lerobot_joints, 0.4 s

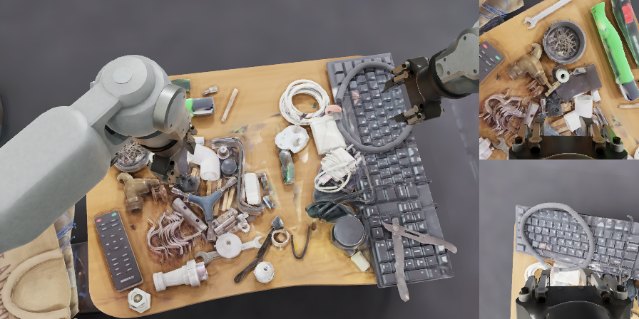R joints -11 38 -12 96 161 20 83, 537 -248 148, 26 20 -95, -95 -15 -29, 43. L joints -3 -54 42 -90 -163 -22 -81, 498 94 80, 6 -13 -99, 87 -48 12, 50. Camera 127 47 1009, 37 -5 -93, -12 -99 0
{"right_j1.pos": -11.0, "right_j2.pos": 38.5, "right_j3.pos": -12.1, "right_j4.pos": 95.6, "right_j5.pos": 161.1, "right_j6.pos": 19.9, "right_j7.pos": 83.3, "right_grip.pos": 45, "left_j1.pos": -3.3, "left_j2.pos": -53.7, "left_j3.pos": 42.2, "left_j4.pos": -90.2, "left_j5.pos": -162.8, "left_j6.pos": -21.7, "left_j7.pos": -81.3, "left_grip.pos": 52}

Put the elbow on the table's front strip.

{"right_j1.pos": -14.5, "right_j2.pos": 34.9, "right_j3.pos": -7.4, "right_j4.pos": 96.2, "right_j5.pos": 162.5, "right_j6.pos": 15.1, "right_j7.pos": 84.3, "right_grip.pos": 46, "left_j1.pos": -0.3, "left_j2.pos": -58.6, "left_j3.pos": 36.5, "left_j4.pos": -83.5, "left_j5.pos": -159.8, "left_j6.pos": -25.9, "left_j7.pos": -83.0, "left_grip.pos": 52}
